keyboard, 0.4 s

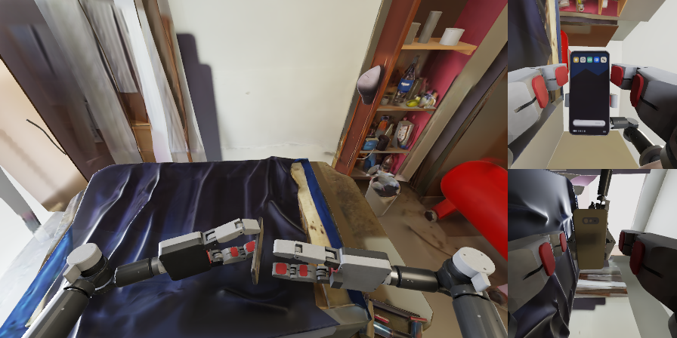R 64 572 282, -99 3 16, -3 -100 2, 106. L 15 577 356, 95 -3 30, -3 -100 -1, 67. Base. Camera 986, 0 66 75, 100 -1 0

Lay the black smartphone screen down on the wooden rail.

R> a2 r1 w1 L> f2 s1 x50
